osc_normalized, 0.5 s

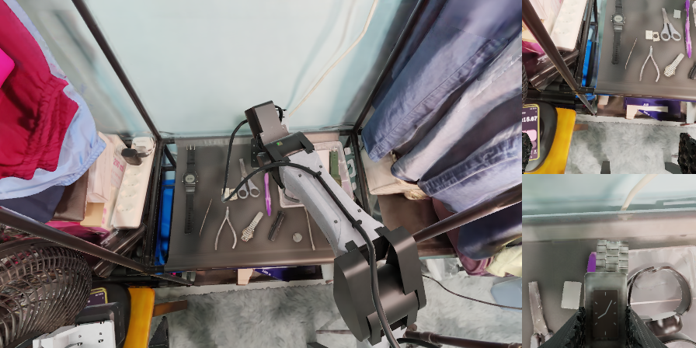R 510 -63 90, 52 -6 -85, -12 -99 0, 25. L 149 185 300, 69 0 -73, 0 -100 0, 94. Camera 152 8 754, 41 -5 -91, -11 -99 0

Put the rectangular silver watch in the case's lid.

[-0.022, -0.357, 0.002, -0.007, 0.003, 0.012, 0.71, 0.000, 0.000, 0.000, 0.000, 0.000, 0.000, -1.00]
